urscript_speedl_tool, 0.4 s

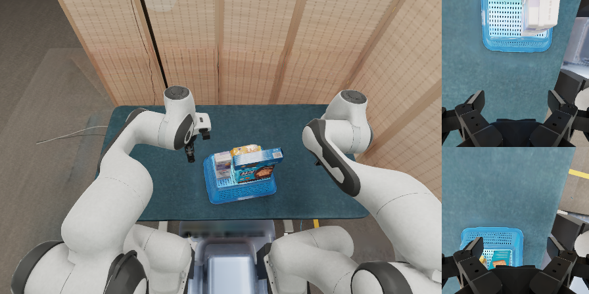R 370 806 455, -1 100 0, 20 0 -98, 85. L -119 801 464, 0 100 0, 21 0 -98, 85. Camera 1125, 0 86 52, 100 0 0

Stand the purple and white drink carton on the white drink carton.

speedl(in_tool([0.000, 0.000, 0.000, 0.00, 0.00, 0.00]), a=5) # right
rq_move(0) # right
speedl(in_tool([-0.001, 0.000, 0.004, 0.00, 0.00, 0.00]), a=5) # left
rq_move(0) # left
